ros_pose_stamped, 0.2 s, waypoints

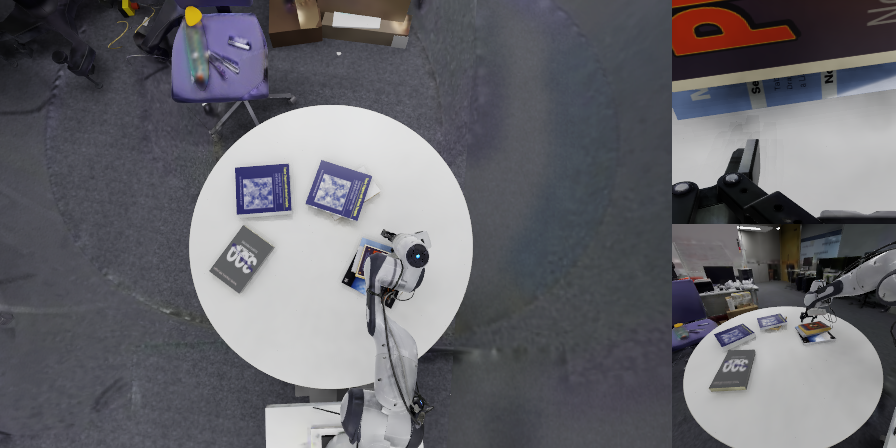R 796 -252 15, 21 -4 -98, 48 87 7, 87. Camera 745 2 1168, 10 -1 -99, -4 -100 0
pose: {position: {x: 0.7961, y: -0.2517, z: 0.0148}, orientation: {x: 0.251, y: 0.962, z: 0.007, w: 0.105}}
gripper: {position: 0.0875}

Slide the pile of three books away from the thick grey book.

pose: {position: {x: 0.7815, y: -0.2412, z: 0.0098}, orientation: {x: 0.256, y: 0.964, z: 0.010, w: 0.074}}
gripper: {position: 0.0876}
